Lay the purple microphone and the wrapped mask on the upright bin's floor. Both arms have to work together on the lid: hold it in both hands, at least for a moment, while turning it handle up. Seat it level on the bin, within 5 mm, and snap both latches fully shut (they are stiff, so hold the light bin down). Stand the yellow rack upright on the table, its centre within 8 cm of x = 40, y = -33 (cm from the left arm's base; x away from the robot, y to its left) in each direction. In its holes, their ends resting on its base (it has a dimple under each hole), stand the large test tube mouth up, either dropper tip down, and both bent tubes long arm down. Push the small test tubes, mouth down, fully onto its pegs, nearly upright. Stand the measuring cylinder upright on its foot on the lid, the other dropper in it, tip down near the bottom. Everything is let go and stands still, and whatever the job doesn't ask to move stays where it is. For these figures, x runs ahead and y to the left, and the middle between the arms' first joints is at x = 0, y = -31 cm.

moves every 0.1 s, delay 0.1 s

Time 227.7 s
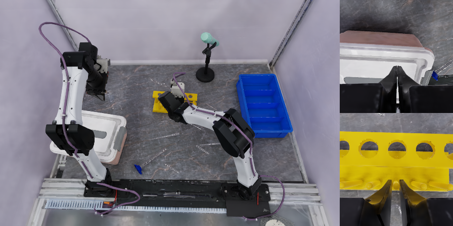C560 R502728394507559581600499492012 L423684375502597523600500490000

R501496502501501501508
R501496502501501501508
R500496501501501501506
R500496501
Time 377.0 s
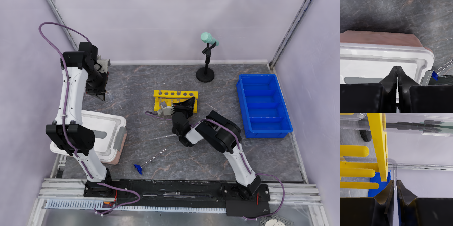C560 R521717397520503598498400503005 L423684375502597523600500490000

R499498499
hold
hold
hold
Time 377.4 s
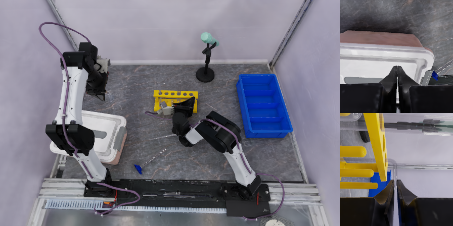C560 R521717397520502598499400502005 L423684375502597523600500490000

hold
hold
hold
R501500500500500499508
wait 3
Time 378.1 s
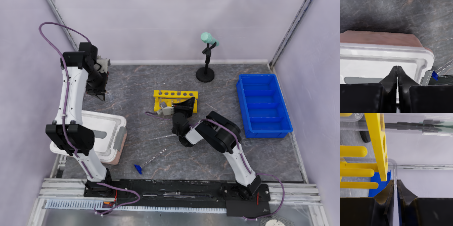C560 R521717396520502598499400502005 L423684375502597523600500490000

hold
R500499500500500499514
hold
hold
R500499500500500500490
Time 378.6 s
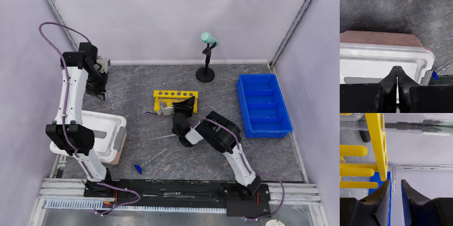C560 R521717396520502598499400502018 L423684375502597523600500490000

R500499500500500500490
R500500500500500500492
hold
hold
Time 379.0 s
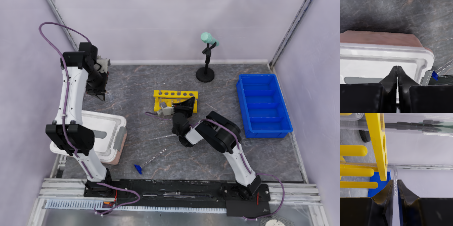C560 R521717396520502598498400503007 L423684375502597523600500490000

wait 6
R500500500500500500505
R500500500500500500505
R499500495 L504498500500502500514
R498500490 L507497501501504499507
